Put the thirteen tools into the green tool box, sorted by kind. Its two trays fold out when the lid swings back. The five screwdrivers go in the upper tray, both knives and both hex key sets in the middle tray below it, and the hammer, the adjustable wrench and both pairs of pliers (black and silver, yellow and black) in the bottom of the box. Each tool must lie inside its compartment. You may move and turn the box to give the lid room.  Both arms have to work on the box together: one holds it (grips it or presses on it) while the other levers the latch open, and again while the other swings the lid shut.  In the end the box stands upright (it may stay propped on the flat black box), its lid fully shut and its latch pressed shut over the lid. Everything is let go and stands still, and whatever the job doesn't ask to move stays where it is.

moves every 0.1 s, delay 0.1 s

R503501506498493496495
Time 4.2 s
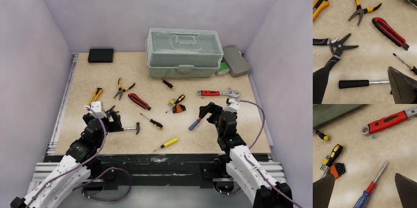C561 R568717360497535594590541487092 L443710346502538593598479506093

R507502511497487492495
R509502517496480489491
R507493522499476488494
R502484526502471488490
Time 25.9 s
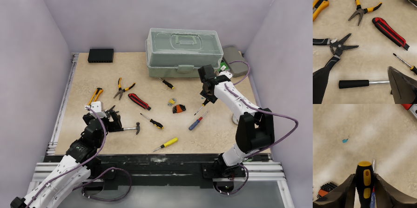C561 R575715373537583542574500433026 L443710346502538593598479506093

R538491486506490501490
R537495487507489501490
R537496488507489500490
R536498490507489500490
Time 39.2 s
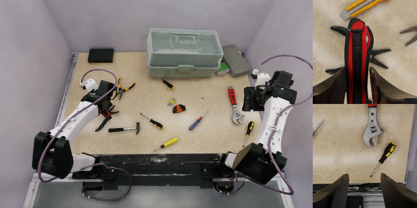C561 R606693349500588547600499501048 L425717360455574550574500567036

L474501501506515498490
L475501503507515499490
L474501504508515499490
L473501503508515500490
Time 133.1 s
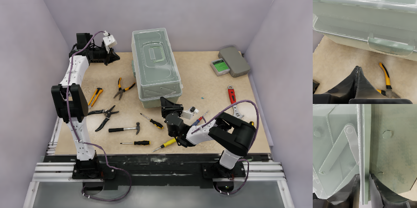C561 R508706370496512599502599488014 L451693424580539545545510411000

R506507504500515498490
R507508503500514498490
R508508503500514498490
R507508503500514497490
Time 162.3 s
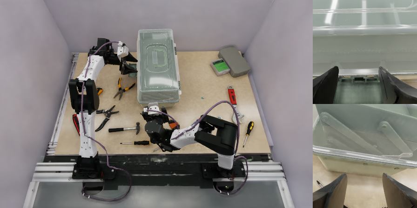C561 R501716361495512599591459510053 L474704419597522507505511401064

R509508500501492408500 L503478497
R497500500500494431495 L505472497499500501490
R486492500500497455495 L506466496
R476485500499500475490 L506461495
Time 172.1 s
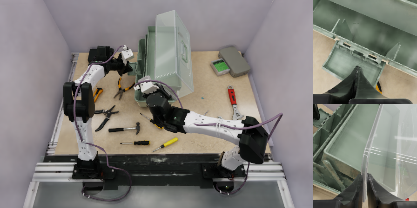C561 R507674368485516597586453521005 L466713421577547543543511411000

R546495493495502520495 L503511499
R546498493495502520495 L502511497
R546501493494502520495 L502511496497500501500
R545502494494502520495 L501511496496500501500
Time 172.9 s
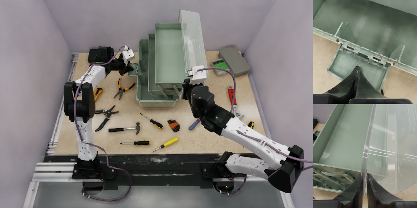C561 R536669368482517597598505517005 L468713422578545544543513411000

R524509496496498515496 L496511497496499501500
R513507497498498509496 L496510497496499501500
R509506497499497507496 L496510497497499501500
R507506498499497506496 L496509498497499501500
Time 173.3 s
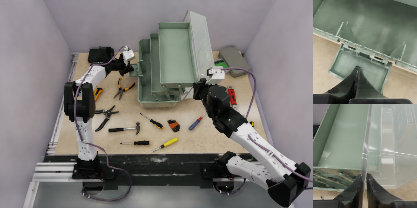C561 R543671368480519596597519516004 L468714422578545543542512410000

R509505498500498507496 L497509498497499501500
R507504498500498507496 L497508498497499501500
R505504499500498506496 L496508498497499501500
R505503500500498505496 L497508498497499501500
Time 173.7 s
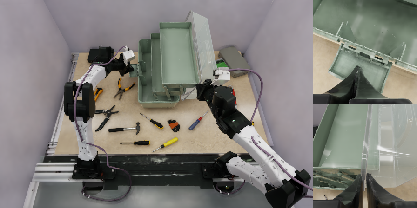C561 R547672368479520596595527516004 L468714421578545543542512410000

R505502500501499505496 L497508498
R504502500501499505496 L497507498
R502501499502499503496 L497507499
R500499500502499502496 L497507499
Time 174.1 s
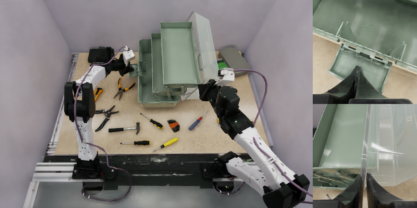C561 R550673368478520595594532515004 L468714421578545543542512410000

R498499500 L497507499
R497498500 L497507499
R497498500 L497507499
R497498500 L497507499
R497498501 L497507499
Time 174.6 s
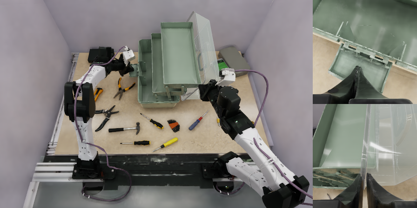C561 R550674368478520595593533515004 L468714421578545543542512410000

R497497501 L497507499
R497496502 L497507499
R498496502 L496507499
R498496502 L496507499
R499496502 L497507499
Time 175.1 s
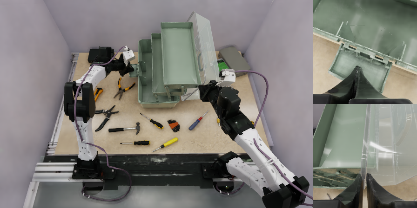C561 R550674368478520595593533515004 L468714421578546543542512410000

R499496502 L497507499
R507501503500501507496 L497507499
R515505504497501515496 L497507499
R520510504495501520496 L497507499
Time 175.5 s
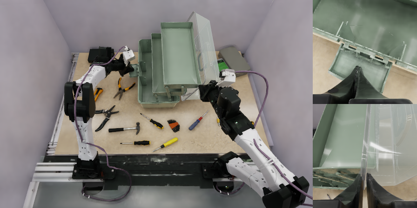C561 R551674368477519596593535515004 L468714421578545542542512410000

R523513504493501524496 L497507499
R519517502492500524496 L496507500
R517518500492498523496 L497507500
R515520499491497523496 L497506500
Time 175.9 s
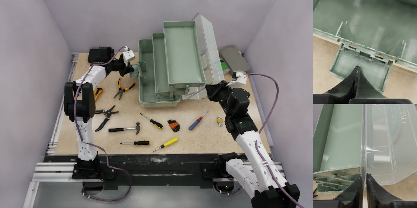C561 R560678370478518596585552510004 L468714421579545542542511410000

R514522499491497523497 L497506500
R513525499490497523496 L497506500
R513527500489497524496 L497506501
R512530500488496524496 L497506501
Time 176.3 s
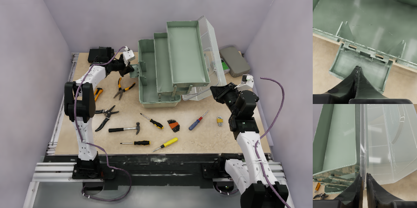C561 R567683371474517595575565509004 L468714421579545542542511410000

R512532500487496524496 L496506500
R510536499486496524496 L497506501
R509539498484496525496 L497506501
R507542498483496525496 L497506501
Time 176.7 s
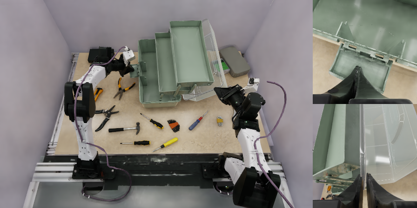C561 R572688373469514594564576509004 L468714421579545542542511410000

R506545497481496526496 L496506501
R503548496480495526496 L496506501
R501550495480494527496 L496506501
R499553495479493527496 L497506501
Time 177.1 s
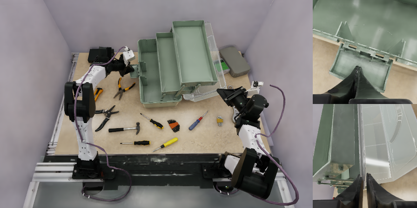C561 R577695375466513593551585507004 L468714421579545542541511410000

R496555493478493527496 L497506501
R494555492479492526496 L497506501
R491553491480492525496 L496506501
R488553490481491524496 L496506501
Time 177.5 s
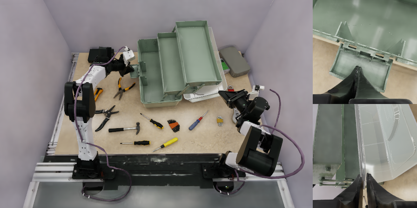C561 R581703377462512592535594502004 L468714421579545542542511410000

R486553489481490523496 L497506501
R484544487483490518496 L497506501
R483536485484491513496 L497506500
R481529484486491509514 L497506500
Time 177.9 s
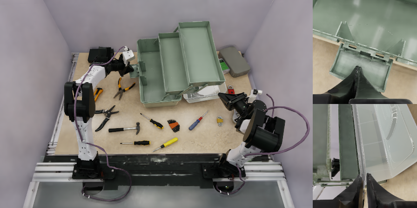C561 R582709379459511591522598499004 L468714421578545542542511410000

R481527484486491508510 L497506500
R481527484486491508509 L498506500
R485527486485493508500 L498506500
R488526488485495508500 L498506500
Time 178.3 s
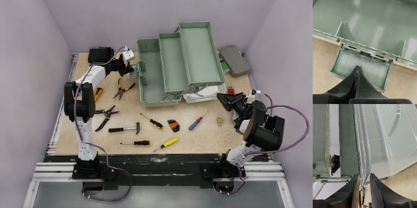C561 R580710377454511588522597499015 L468714421578546542542511410000

R492523491486497507500 L498506500
R499517486488499507500 L498506500
R508515483489502505500 L498506500
R512512481490503505500 L498505500
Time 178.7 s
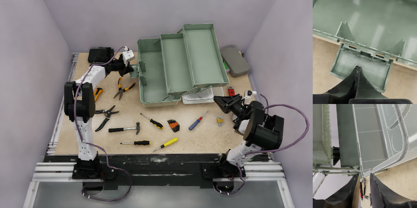C561 R576714373448514584519598496015 L468714421578546542542511410000

R513507487492504503500 L498505500
R511503489494504502500 L498505500
R509504490494503502500 L498505500
R510505489493504503500 L498505500
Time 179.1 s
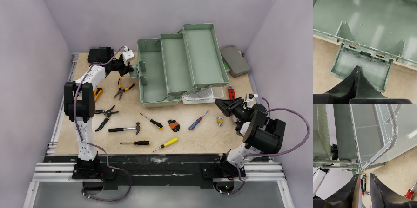C561 R578713370448515584519598495015 L468714421578546542542511410000

R511505489493504503500 L498505500
R510505489493504503500 L498505500
R510505489493504503500 L498505500
R509506490493504503500 L498505500
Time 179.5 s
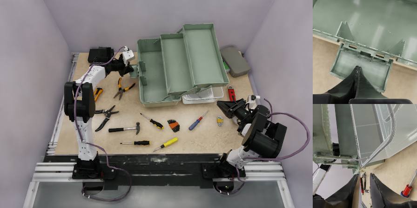C561 R580713367448515584519598495015 L468714421578546542542511410000

R507507493493504503500 L498505500
R505507495493504503500 L498505500
R504507496493504504500 L498505500
R505506497494504504500 L498505500
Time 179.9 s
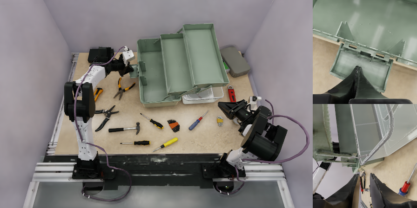C561 R581713366448515584520598494015 L468714421578546542542511410000

R505506497494504503500 L498505500
R505505498494504503500 L498505500
R503505499495503503500 L498505500
R502504500496503502500 L498505500
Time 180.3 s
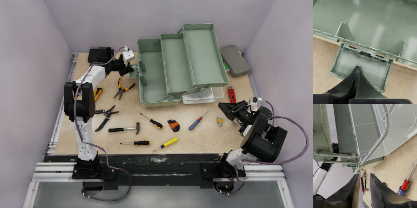C561 R582713365449517584518598491015 L468714421578546542542511410000

R502505501497502501500 L498505500
R502504501498502501500 L498505500
R501502501 L498505500
L498505500
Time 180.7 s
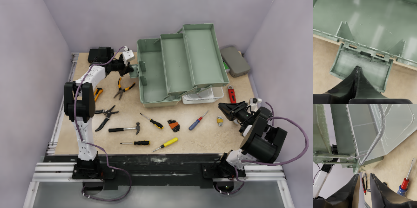C561 R582714365450518585517598489015 L468714421578546542542511410000

L498505500
L498505500
L498505500
R505487494500499498500 L498501498
R509475487500499496500 L499498497498497501500
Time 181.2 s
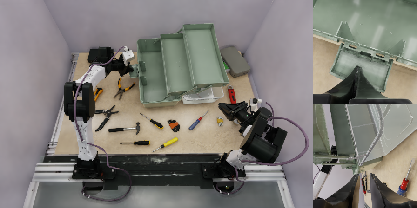C561 R582714365451519585516598488015 L468714421578546542542511410000

R510469484500499496500 L499496496498497501500
R508471490501495488508 L499491495498496501500
R503486495497491485508 L500487493498495500500
R503499500494490481513 L499480490498494500500
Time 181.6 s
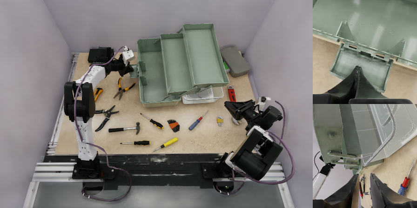C561 R588705363454522586527596490022 L467714421578546543543511411000

R505504501495490478508 L499474488498494500500
R507510502494491475513 L491461488498495499500
R509514503494491474508 L483448489500496499500
R505511502495493480506 L484448492502498498500
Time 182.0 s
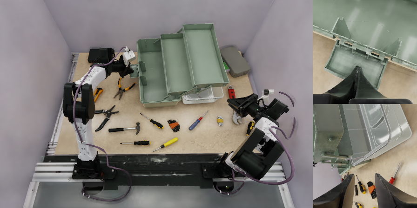C561 R592706365456535582548587488035 L467714417575550543546506412000

R506511503497493481508 L477439491501493499514
R508511504497493480508 L471431491502488499508
R507507505498494484506 L474433495504489499507
R506503505499494487500 L478433499507490499500
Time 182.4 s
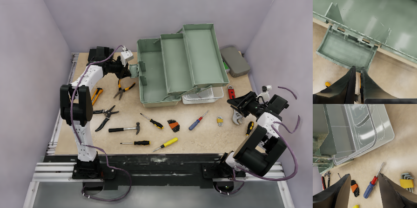C561 R594710366459546579563577488043 L460712412570558542554496416007

R508504506499494485508 L481431495508489498505
R511507509499493481508 L478428489507486499506
R509504509499494483506 L484427493510488498505
R506502506500494487500 L489431496512491498500
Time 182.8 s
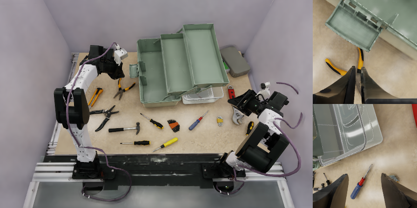C561 R597712368463552577573568489050 L454708408562564546564493424012

R508503506500494486500 L483440493510490498508
R511506509499494483500 L476450486506487499508
R512506511499494482500 L473452483506487499506
R512506511499493481500 L469449482508486500509
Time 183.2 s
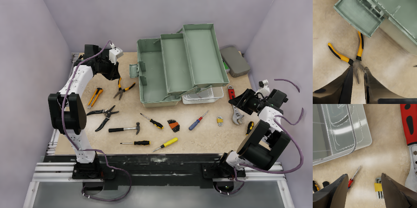C561 R600715369467558575581558491050 L447706402554569548573490433019

R513506511500493481500 L469449483509486500509
R515506512500493480500 L468454480508485501506
R511503510501494485500 L477456489510489500500
R512501512501494484500 L477460489510490500500
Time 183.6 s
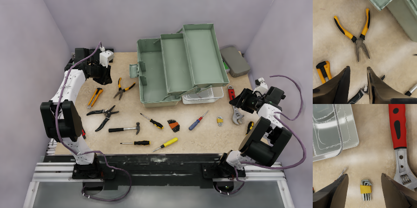C561 R603719370473564572589545493050 L436705394543574551583490445028

R514500514502494483500 L476462488511490501500
R515501516502494481500 L470466483510489501500
R513500515502494484500 L474462489511491501500
R514500515502495483500 L474461491513491502500
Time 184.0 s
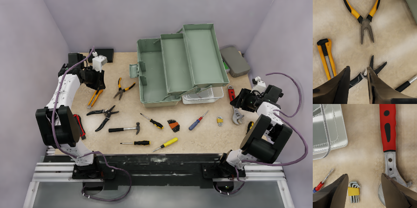C561 R606722372479568570594533496050 L427707386535579551589489455028

R515499515502494482500 L474464490513492503500
R515499517503494481500 L471469485512491503500
R513497516503494483500 L474467490513492503500
R513496515503495484500 L477465495514494504500
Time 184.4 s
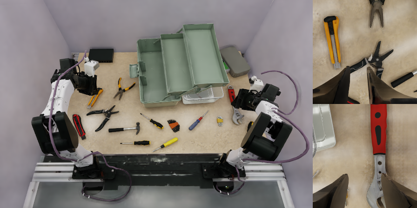C561 R609725374486571569598521499050 L419708378527582551593490466028

R511495514503495486500 L482465498515496504500
R510495514502495487500 L484466499515497504500
R508495513502496489500 L485465500515497504500
R507495512502496490500 L487464504516499504500
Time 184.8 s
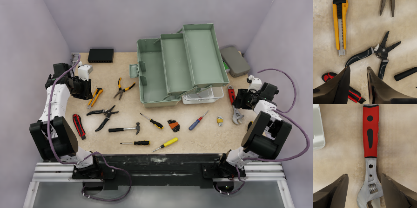C561 R611726375491573568599511501050 L414709373522584550596492472028

R507493513503496491500 L490464506516500504500
R506492512503496492500 L491465507516500504500
R505493512503496493500 L492465508516501504500
R504493512503497494500 L492464509516501504500
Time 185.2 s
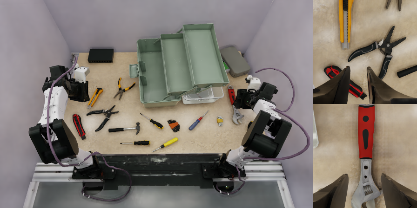C561 R613727375494573568600506502050 L411709370519584550597493475028

R503493512503497494500 L492464509516501504500
R502493511503497494500 L493464510516501504500
R502493511502497495500 L496464511516502503500
R501493510502497496500 L498464513517502503500
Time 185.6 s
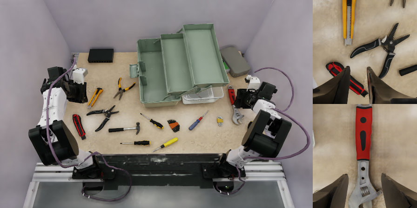C561 R614727376496573568600503503050 L409709369517585550597494477028

R500493509502497497500 L499464514517503503500
R500492509502497497500 L499464515517503503500
R500492509503497498500 L498463516517503503500
R501493507502498498500 L499465516516502503500
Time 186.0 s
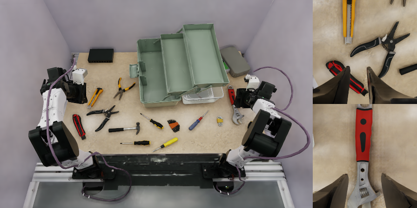C561 R614726378496573569600501505050 L409708368516584552597495477028

R501497503 L499470516514502502500
L500479514510502501500
L501487512507502500500
L500493507503501500500
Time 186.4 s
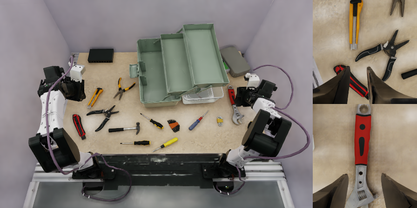C561 R614725378496572569600499506050 L408701371516578561597500475028

L500498503
hold
L500502499
L501504499
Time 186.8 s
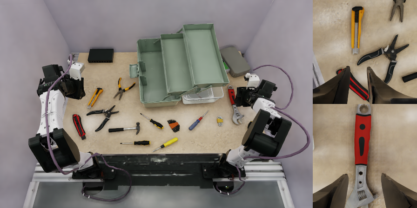C561 R614725378496572569600499506050 L408700373516576563597501475028

L501503499
L500503499
L499503498
L499503498
L500504498
L501503498
L500502498
L500502498
